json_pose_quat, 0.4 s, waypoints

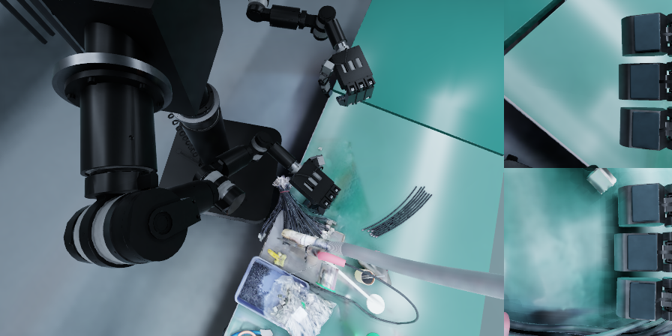R 461 -148 5, -8 9 -99, -36 93 11, 23, tips -111 -69 128, -97 -96 123, -73 -114 122, -50 -133 118. L 472 196 123, 0 13 -99, 92 -38 -5, 26, tips -112 68 129, -97 98 125, -75 118 126, -51 135 118. Base. Camera 258 -416 920, -6 31 -95, 98 19 0
{"right": {"position": [0.461, -0.148, 0.005], "rotation": [0.034, 0.184, -0.981, -0.050], "gripper": 0.023, "thumb": [-0.111, -0.069, 0.128], "index": [-0.097, -0.096, 0.123], "middle": [-0.073, -0.114, 0.122], "ring": [-0.050, -0.133, 0.118]}, "left": {"position": [0.472, 0.196, 0.123], "rotation": [0.054, -0.829, -0.556, -0.034], "gripper": 0.026, "thumb": [-0.112, 0.068, 0.129], "index": [-0.097, 0.098, 0.125], "middle": [-0.075, 0.118, 0.126], "ring": [-0.051, 0.135, 0.118]}, "base": [0.000, 0.000, 0.000]}

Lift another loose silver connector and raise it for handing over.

{"right": {"position": [0.460, -0.148, 0.004], "rotation": [0.034, 0.184, -0.981, -0.053], "gripper": 0.011, "thumb": [-0.111, -0.070, 0.127], "index": [-0.094, -0.092, 0.118], "middle": [-0.065, -0.103, 0.117], "ring": [-0.043, -0.122, 0.111]}, "left": {"position": [0.473, 0.196, 0.123], "gripper": 0.025, "index": [-0.097, 0.097, 0.125], "middle": [-0.074, 0.118, 0.126]}}
